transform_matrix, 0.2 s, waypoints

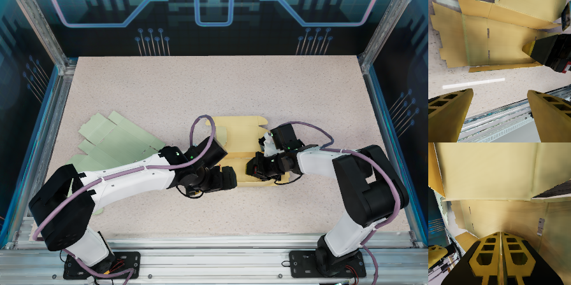R 275 -109 14, 16 61 -77, -1 -78 -62, 0. L 201 -2 87, 18 -37 -91, 2 -92 38, 84. Camera -163 7 951, 50 -1 -86, -1 -100 0
right matrix: 0.988 -0.009 0.156 0.275 -0.103 -0.783 0.613 -0.109 0.116 -0.622 -0.774 0.014; gripper: 0.000
left matrix: 0.984 0.017 0.180 0.201 0.084 -0.924 -0.374 -0.002 0.160 0.382 -0.910 0.087; gripper: 0.084

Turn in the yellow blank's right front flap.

right matrix: 0.991 -0.027 0.133 0.272 -0.103 -0.787 0.608 -0.109 0.088 -0.616 -0.783 0.007
left matrix: 0.973 0.015 0.229 0.199 0.099 -0.928 -0.359 -0.008 0.208 0.372 -0.905 0.071; gripper: 0.085
